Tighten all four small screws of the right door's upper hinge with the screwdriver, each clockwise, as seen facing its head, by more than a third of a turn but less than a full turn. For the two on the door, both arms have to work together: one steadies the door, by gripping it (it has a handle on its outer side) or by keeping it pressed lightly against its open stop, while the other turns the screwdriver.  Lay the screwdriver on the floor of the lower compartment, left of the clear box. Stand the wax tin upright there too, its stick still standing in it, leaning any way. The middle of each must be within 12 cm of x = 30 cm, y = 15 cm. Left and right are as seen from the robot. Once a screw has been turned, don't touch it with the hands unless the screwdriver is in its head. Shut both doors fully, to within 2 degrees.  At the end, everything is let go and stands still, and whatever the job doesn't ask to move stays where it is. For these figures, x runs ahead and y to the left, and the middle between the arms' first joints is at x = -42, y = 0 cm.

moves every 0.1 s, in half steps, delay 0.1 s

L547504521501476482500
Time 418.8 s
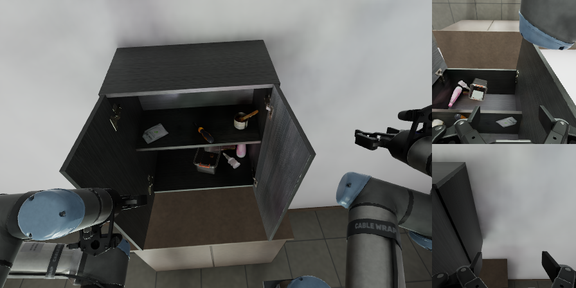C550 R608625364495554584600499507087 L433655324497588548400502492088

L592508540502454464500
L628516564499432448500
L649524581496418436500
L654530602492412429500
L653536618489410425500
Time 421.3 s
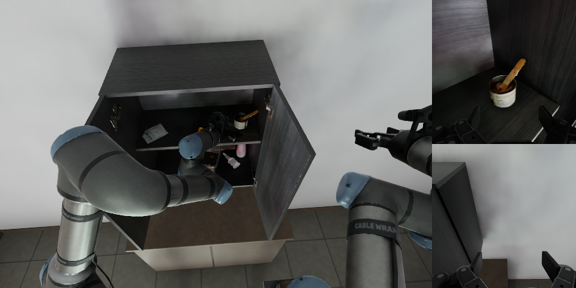C550 R608625364495554584600499507087 L516686429552544573580504440088

L497504516500498494500
L498502508
L500502504
hold
hold
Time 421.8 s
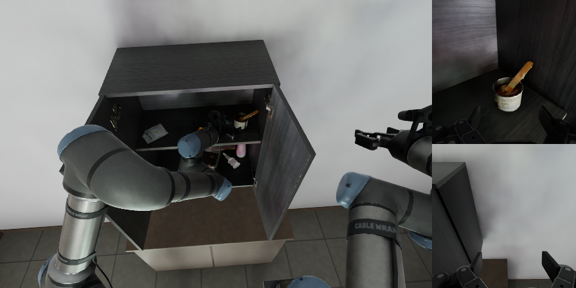C550 R608625364495554584600499507087 L515687432553542574581500442088

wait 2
L515512517
L530526536
L545536555
L554544567
L559548576
L559550580
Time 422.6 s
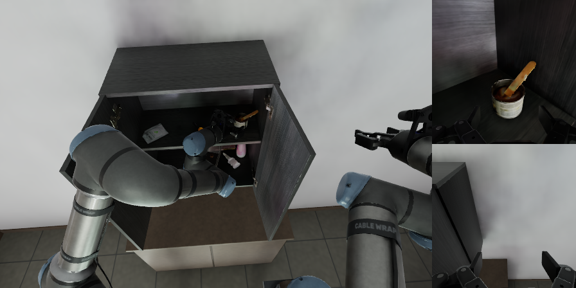C550 R608625364495554584600499507087 L520691438553542574581500442088

L552542569500500500493
L540536559500500500493
L528524540498500500460
L516516525498500500460
L507508512498500500463
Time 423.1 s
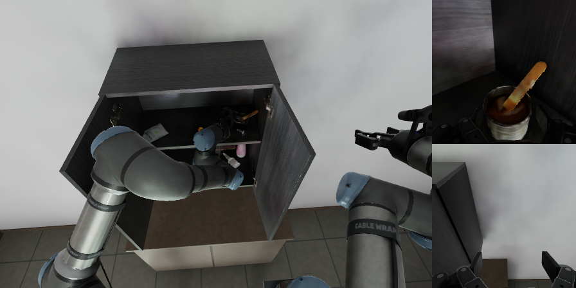C550 R608625364495554584600499507087 L527697447553542574581500442081

L504504506500500500464
L500502504500500500477
L500502502500500500477
L498502500500500500477
hold
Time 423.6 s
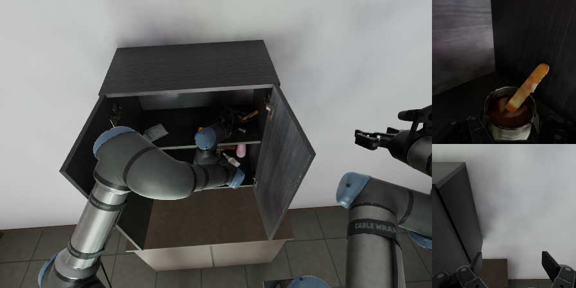C550 R608625364495554584600499507087 L528697449553542574581500442067

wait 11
L484468475500498500490
L469434450500496500490
L448430409500488500490
L436432376500480500490
L423454351500474500490
L416474336500470500490
L410488330502466500490
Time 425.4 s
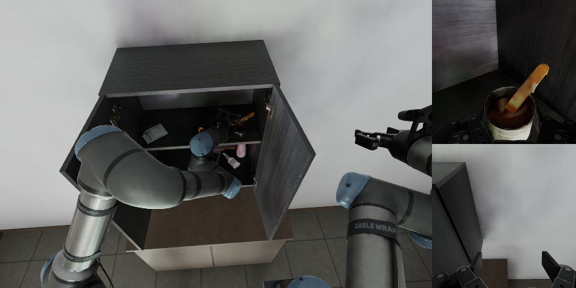C550 R608625364495554584600499507087 L520690435547543577585500448067

L409498326502464498490
L402516330502462498490
L396530335502458498490
L391558355502454498490
L386580373502450500490
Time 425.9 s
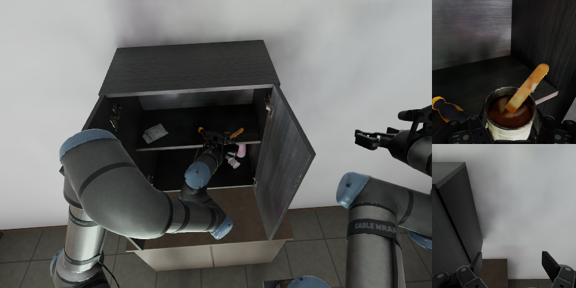C550 R608625364495554584600499507087 L507692410532543585594500465067

L384606405502448500490
L384626431502446500490
L387642455502446500490
L389652473502446500490
L393658485502446500490
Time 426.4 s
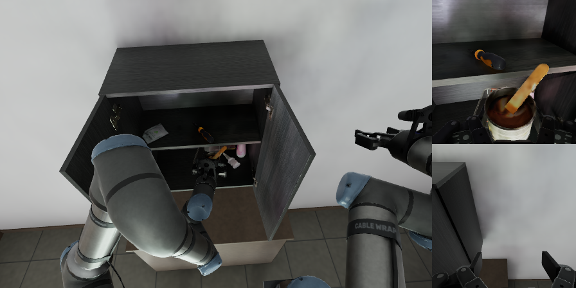C550 R608625364495554584600499507087 L490709397507543590600500492067

L394660493502446500490
L391660507502448500490
L393658519502450500490
L389650541502454500490
L386644557502456500490
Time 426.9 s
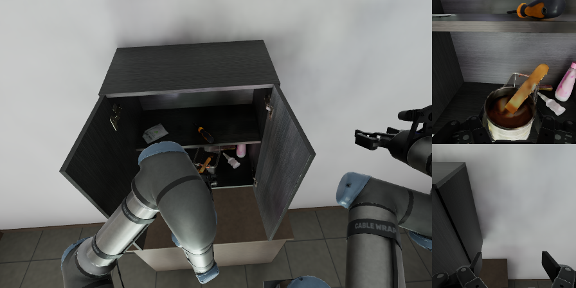C550 R608625364495554584600499507087 L474734397482543589598500519067

L385632579500462500490
L386622595500466500490
L387612609500470500490
L388606619500472500490
L392606624500474500490
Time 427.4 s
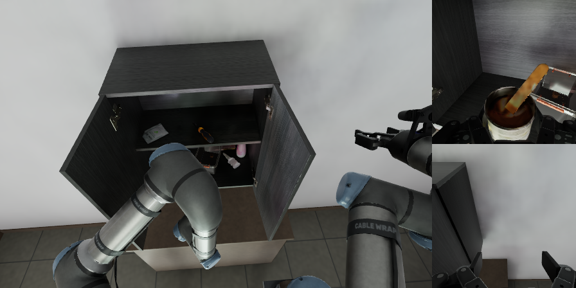C550 R608625364495554584600499507087 L458754409465543584592500538067

L396608624500476500490
L413626603500480500490
L431644582500486500490
L455626553500490500490
L472602530
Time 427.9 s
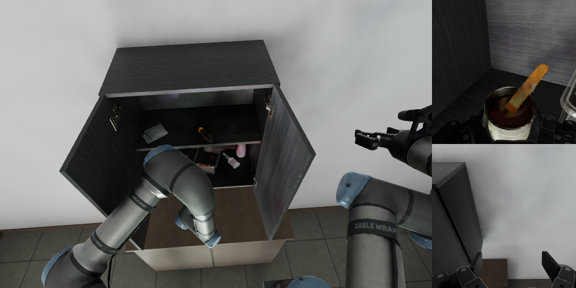C550 R608625364495554584600499507087 L444772426456543579587500549067

L485568515
L494544506
L496524502
L498512500
L500504500
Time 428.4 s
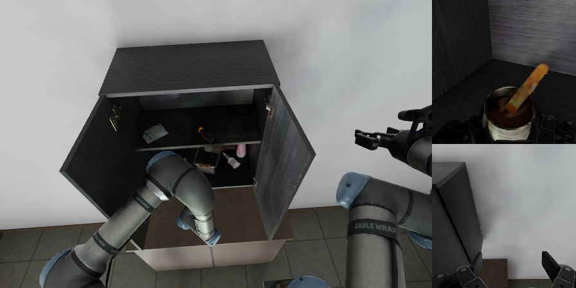C550 R608625364495554584600499507087 L441783429454543578586500551067

hold
hold
hold
L500498500502500500521
L500498500502500500521
L500498500502500500521
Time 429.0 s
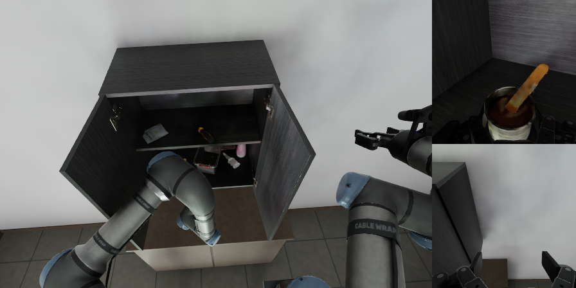C550 R608625364495554584600499507087 L441783429454543578586500551067

L500500500500500500521
L500500500500502500513
hold
hold
hold
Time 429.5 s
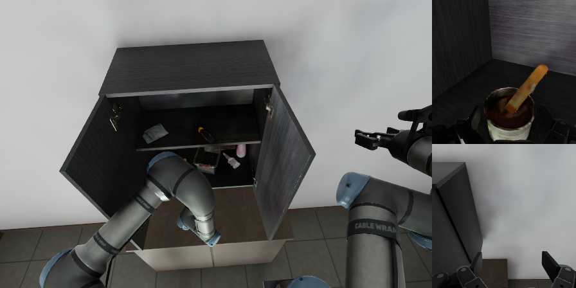C550 R608625364495554584600499507087 L441783429454542578586500550088

hold
hold
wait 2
L518492469
L536484440
L554476411
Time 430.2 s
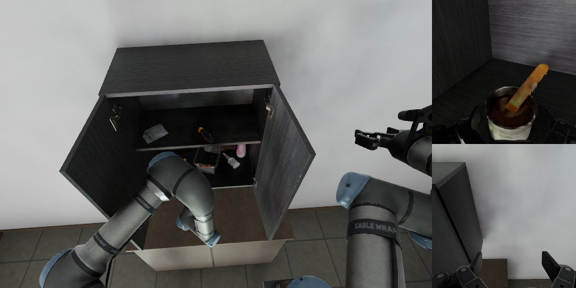C550 R608625364495554584600499507087 L441784427455542578587500550088

L567468396
R455472517506494498500 L554424405496502502500
R410444534512490499500 L537382422494504502500
R365418546520484497500 L522338437490506503500
R334402552524480495500 L513310447486508503500
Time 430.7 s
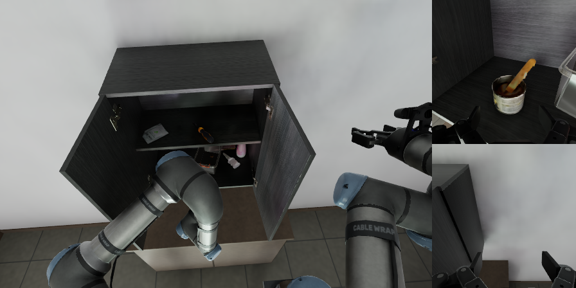C550 R604623366493552585600499509087 L449776414455543578587502549088

R317398549528476496500 L509294450484512503500
R307400544530476498500 L505284452484514503500
R303410540530474500500 L503278452484516501500
R301422536530474500500 L499276450486518501500
R299444538530474502500 L497276450488518499500
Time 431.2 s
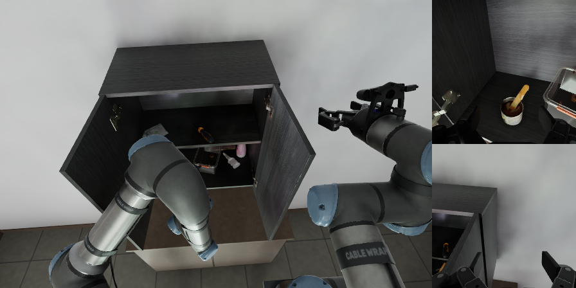C550 R577608374484540590598494520087 L450745407459549577590507544088

R297460538528476504500 L495276450490520499500
R293486541526478506500 L491276451492520498500
R289508541524480507500 L489278451494522496500
R289538541520484507500 L487282455496522494500
R289562541517486509500 L487288455498522494500
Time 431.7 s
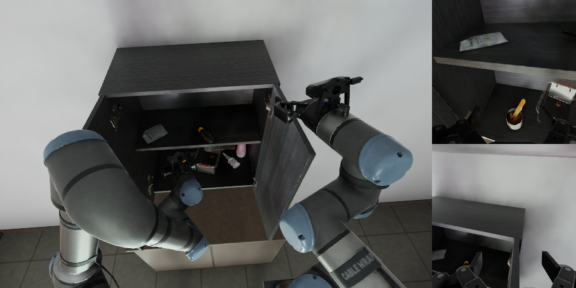C550 R546603380472526592595492531087 L449711400467553578594508534088

R295588537514492507500 L485296457500520494500
R304608534512494507500 L485304459502520494500
R318632529508498506495 L482310461504520494500
R330648526506500506495 L482314461504520494500
R348668523504502506493 L483318459506520494500
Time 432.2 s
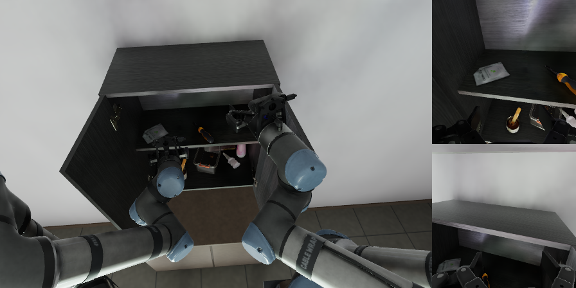C550 R516616387467519593594494535087 L447681394477554581597505524088

R364680524504504506490 L483318459506522494500
R384694527502506504500 L483320457506522494500
R402702532502506504500 L483320455508522495500
R423710539502506506500 L481322451508524495500
R439714548502504506500 L481324449508524497500
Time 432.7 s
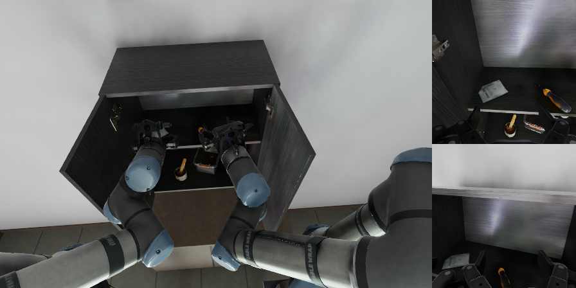C550 R495643391468516593594496533078 L445654388488552584599502513088

R454716561503502508500 L481328447510524497500
R465714572503500508500 L481330445510524499500
R472708590509494511500 L482332441510524499500
R478702603513490511500 L480332439512526499500
R487652583513492509500 L485370451508520498500
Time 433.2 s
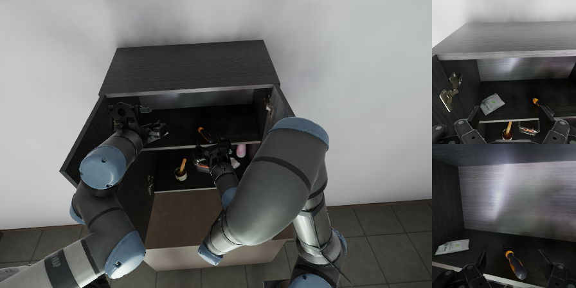C550 R487675401468513594595499532077 L442629380499548588600501501088

R494604558510494505500 L488410465506514498500
R500560532506496502500 L493448480504508498500
R501532516 L497472488
R500516508 L498484494
R500508504 L500490496
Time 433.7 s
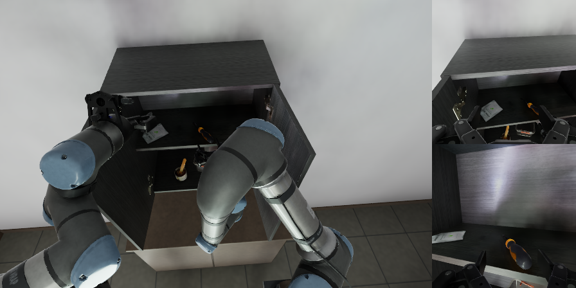C550 R486690409465508593594500535077 L440616375505546589600500494088

L500494498
hold
hold
hold
hold
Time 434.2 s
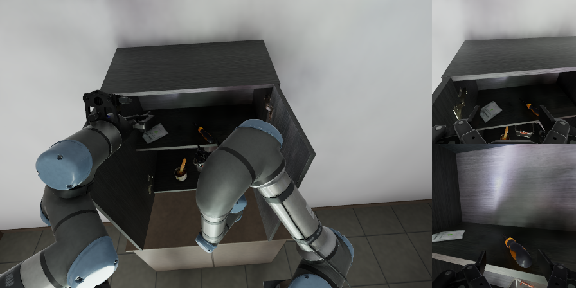C550 R486691410465508593593500536077 L440615375506545589600500493088

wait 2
R497506520
R494516540500504500500
R490526560
R487534573
R485540579
R481542581500504500500
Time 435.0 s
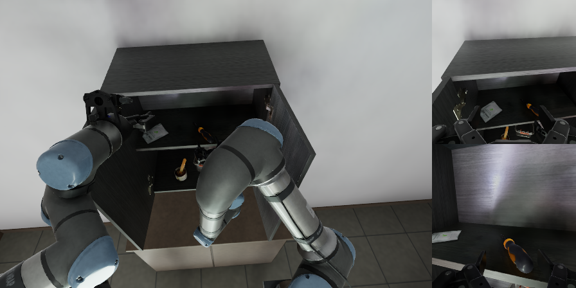C550 R485693416466508594594500534077 L440615375506545589600500493088

R484538569
R485532555
R486522535500500500487
R487516519500498500487
R486510507500496500475
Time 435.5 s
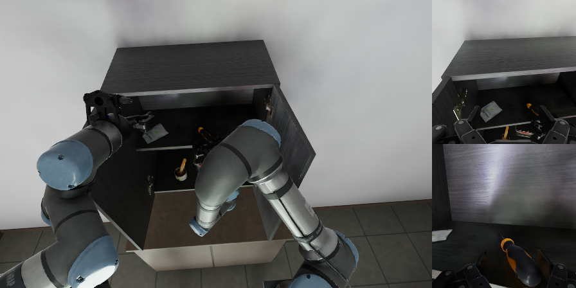C550 R482698425467508594594500533077 L440615375506545589600500493088

R484506499500494500475
R484506497500494500477
R482504495500494500480
R486504497500496500489
R490504497500496500492
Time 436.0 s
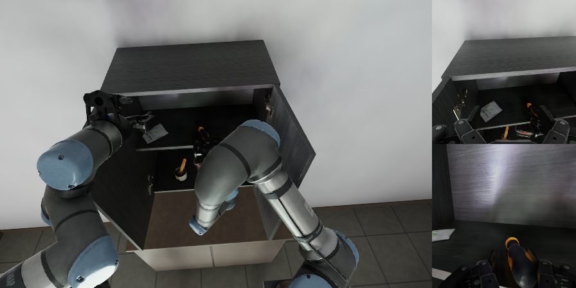C550 R480698425465508593594500535049 L440615375506545589600500493088

R494504498
R496504500
R498504500
hold
hold
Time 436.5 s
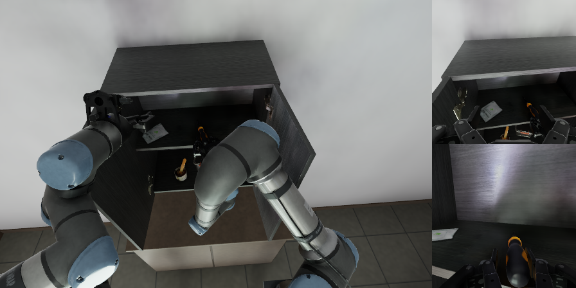C550 R479699425464508593593500537044 L440615375506545589600500493088

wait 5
R506498506500506500500
R511498515500512500500
R511500515500512500469
R505500510500510500469
R504500506500506500469
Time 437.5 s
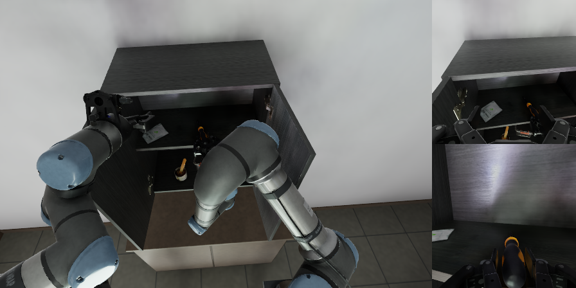C550 R480699426467507594594500534044 L440615375506545589600500493088

hold
R500502500500502500483
R498502500500500500483
R498502500500500500483
hold
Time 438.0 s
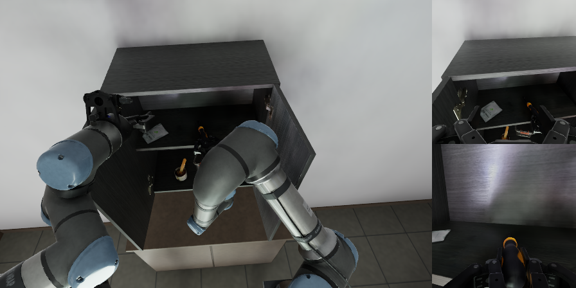C550 R481699427469507595595500532030 L440615375506545589600500493088

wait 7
R500488498
R500476498
R501444490
R501412484
R498414470502518506490 L536490506502494502500
R493426457501538512490 L571478514506490502500
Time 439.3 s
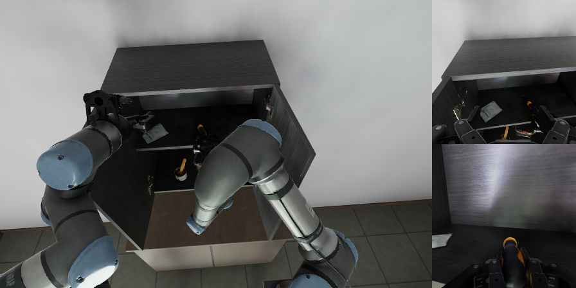C550 R480694426469507595595500531030 L440615375506545589600500493088

R497452456503556520490 L607466517508484502500
R501474458504568526490 L631454518512482503500
R510492469506574530490 L645448515512480503500
R518506475508578535490 L654444512514480503500
R527516484512578539490 L662446506514482501500
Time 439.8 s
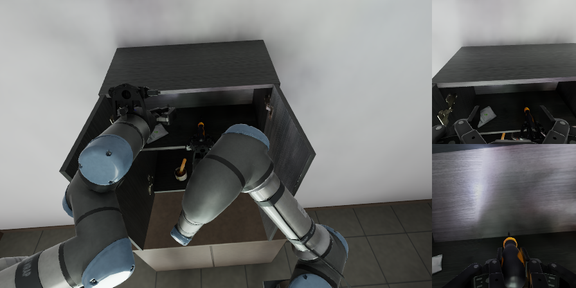C550 R480687421496504600599510504030 L455610377498542591600501501088

R533520488513578541490 L668448502514482501500
R539516488517576543490 L676456499514484501500
R543512489519574543490 L683462495514486499500
R545500481521570541490 L687472490514490499491
R548490475524566540490 L691478484514492497491
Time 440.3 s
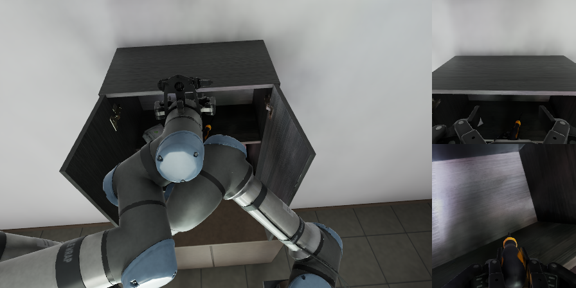C550 R485689419535500594589532467030 L481603378490536593599501511088

R552476465526562536490 L692486478514494497484
R553466457528560532490 L692492472514496497484
R555452449528556528490 L693496464516498495485
R558442443531554522490 L691500456516500495486
R560432440531552518490 L690504448514504495485
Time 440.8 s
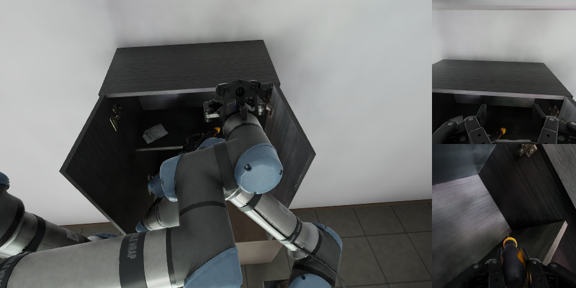C550 R493686414563498577567552447030 L509601375487529595599498514072

R562422438531550516490 L686508439514506495486
R562412436531550514490 L683514429512506495488
R564408434531548512490 L677520421508508497488
R566402434531552514490 L668532410504506498495
R568396436531554516490 L661542400498504500495
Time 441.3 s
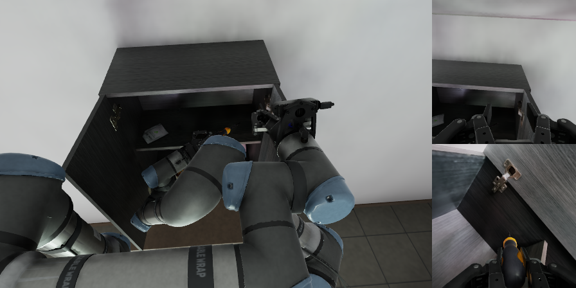C550 R502675404582493557547566441030 L537602365490523597599495511055

R570394440533558524490 L633560388490498507500
R570392444532562532490 L610574379483492511500
R553416459524548528490 L572562404483490511500
R538442472517534521490 L542544432489492509500
R521466485509518513490 L520526461494494506500
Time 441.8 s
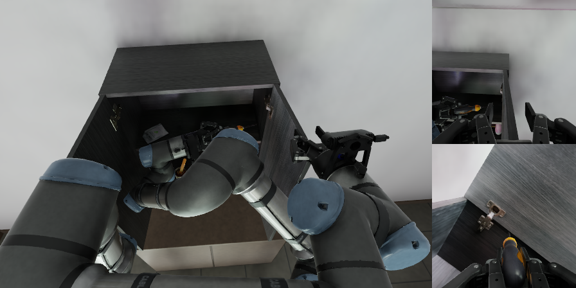C550 R511660396595497531521579443030 L556610350489527595599498513052

R512482493506510506490 L509514481
R508490497504504502490 L505506490
R506492498 L502504494
R504494500
hold
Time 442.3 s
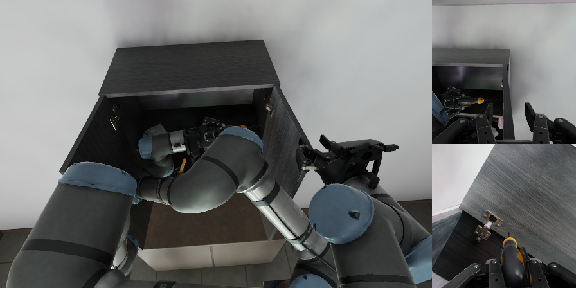C550 R513657394597500525514582445030 L558612346486529595599500515052

hold
hold
hold
hold
hold
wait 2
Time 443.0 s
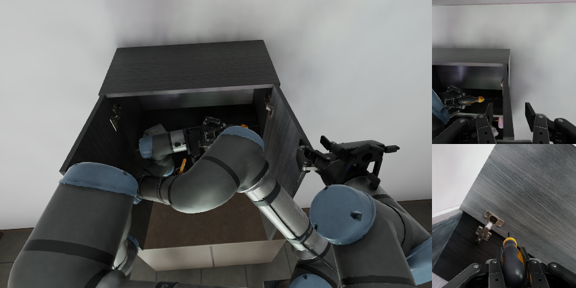C550 R513657394597499525514582445030 L558613346486529595599500515052

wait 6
R506486506500504502490 L500518500484500497500
R511470513500510502490 L500538500470498496500
R517454517500514500490 L500556498456496493500
R523442521500518500490 L502568498446496491500
R523452517500514500490 L502560498456496493487
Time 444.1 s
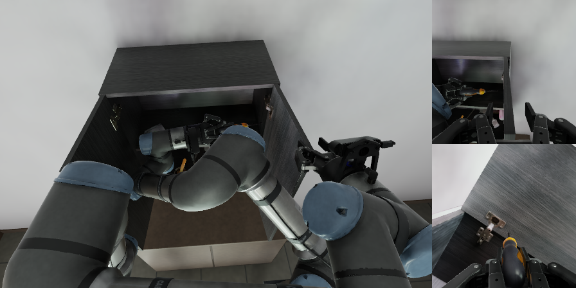C550 R514654396598500522513582444030 L558616346485539591599500516052

R523464513500510500490 L504548498470498494487
R519478509 L504532498482500497460
R514486505 L502520498492500498460
R510492503 L502510498496500500464
R506494500 L500506500498500500466
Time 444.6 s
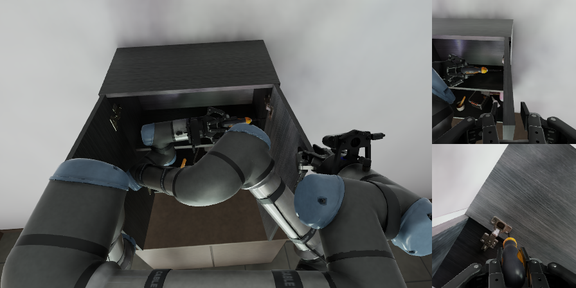C550 R517650398599500517510582443030 L558623346486552584599500517032

R504494500 L500502500498500500480
R502496500 L500502500500500500488
L500502500500500500488
L500502500500500500488
hold
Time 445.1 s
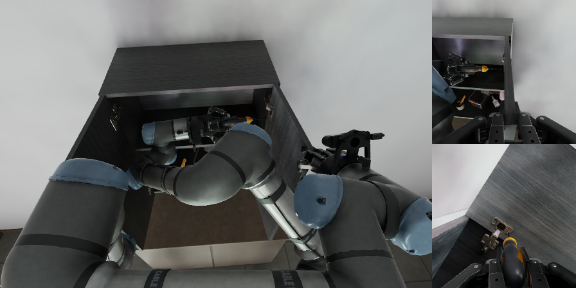C550 R517649398599500517510582443030 L558623346486553584599500517017

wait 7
R502500500
R506500500
R510502503
R514502503
R516500503
R516500503
R514500503
R512500503
R510498503
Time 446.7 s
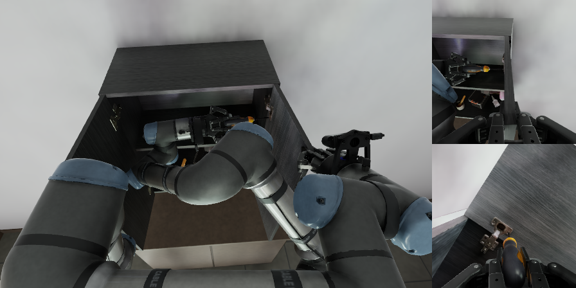C550 R519649398599500517510582443030 L558623346486553584599500517017

R508498502
R508498500
R506498500
R504500500
R502500500526500506490
R500500500550500509490
R500500498573500515490
R500500498589500516490
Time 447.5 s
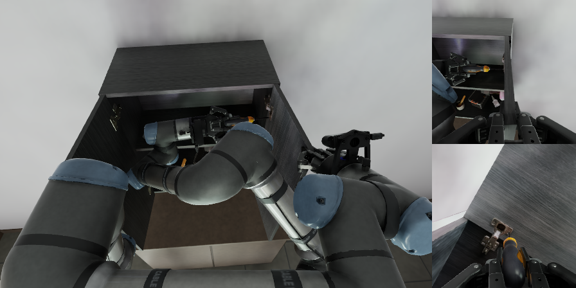C550 R519649398599499517509586450030 L558623346486553584599500517017

R500500498597500518490
R500500498601500518490
R502500498603500518490
R502500498603500518490
R504500498603500518490
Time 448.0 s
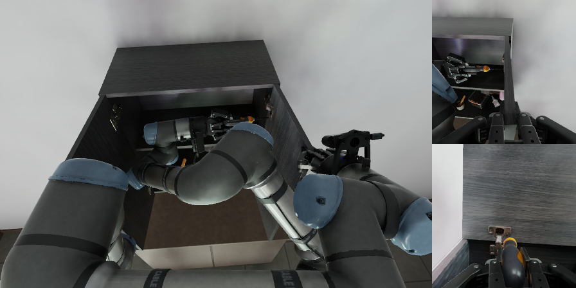C550 R519649398599500517501600498030 L558623346486553584599500517017

R504500498603500518490
R506502498605500519490
R506502498605500519490
R506502500605500519490
R506502500605500519490
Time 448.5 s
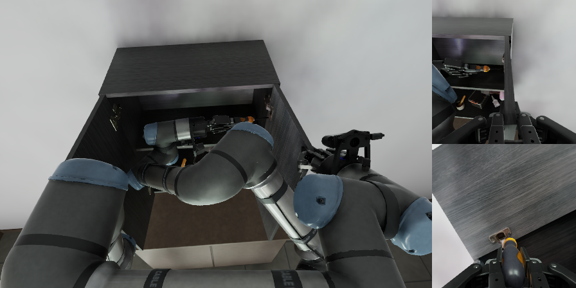C550 R519650398598500517491586550030 L558623346486553584599500517017

R506502500603500518490
R504502500603500518490
R504502500603502518490
R504502500603502518490
R502502500605502519490
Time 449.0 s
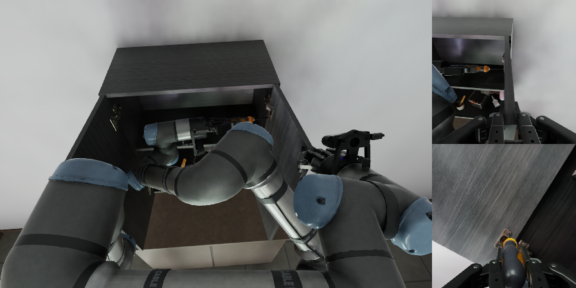C550 R519650398598500518485547587030 L558623346486553584599500517017

R502502500605502519490
R502502502605502519490
R504502502603500518490
R504502502603500518490
R504502502603500518490
